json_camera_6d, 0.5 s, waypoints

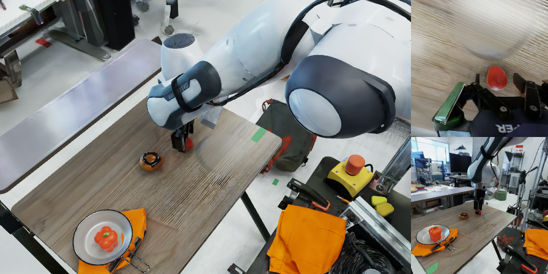R -56 11 1034, 0 63 78, -27 75 -61, 69. Camera 830, 0 -64 -77
{"arm": {"position": [-0.056, 0.011, 1.034], "rotation": [0.963, 0.209, -0.170, -0.269, 0.747, -0.608], "gripper": 0.069}}

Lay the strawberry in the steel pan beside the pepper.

{"arm": {"position": [-0.055, 0.012, 1.034], "rotation": [0.963, 0.208, -0.171, -0.269, 0.745, -0.611], "gripper": 0.024}}
